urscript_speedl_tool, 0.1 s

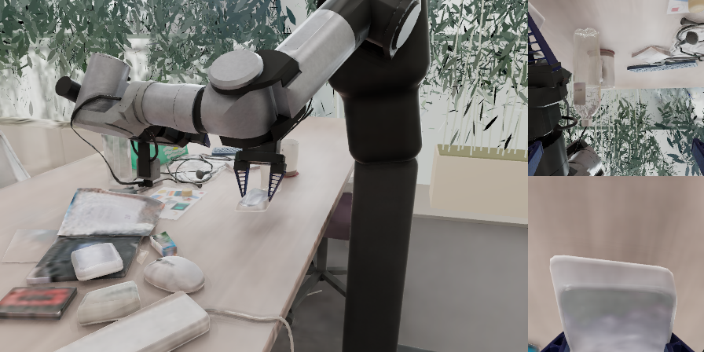R -17 373 963, -10 92 -37, 96 0 -27, 60. L -172 235 944, 34 53 78, -92 1 40, 103. Camera 450, 0 31 95, 100 0 0

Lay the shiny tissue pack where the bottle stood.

speedl(in_tool([0.017, 0.004, 0.060, 0.04, -0.01, 0.03]), a=5) # right
rq_move(208) # right
speedl(in_tool([0.000, 0.000, 0.000, 0.00, 0.00, 0.00]), a=5) # left
rq_move(1) # left
